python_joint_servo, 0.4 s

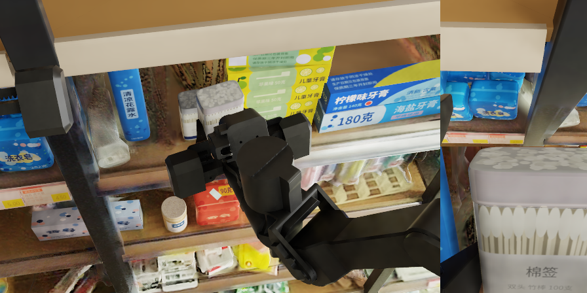R joints 37 99 35 50 24 4, 397 -23 132, 96 20 -21, 21 -98 2, 53. L joints 0 69 73 -43 0 -1, 354 230 286, 78 0 -63, 1 -100 1, 85. Camera -33 45 731, 54 -8 -84, -15 -99 0
right.servo_j([0.639, 1.721, 0.612, 0.880, 0.424, 0.076])
right.gripper.move(0.053)
left.servo_j([-0.005, 1.212, 1.281, -0.752, -0.007, -0.016])
left.gripper.move(0.085)

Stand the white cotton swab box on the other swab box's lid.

right.servo_j([0.623, 1.944, 0.893, 0.823, 0.425, 0.078])
right.gripper.move(0.048)
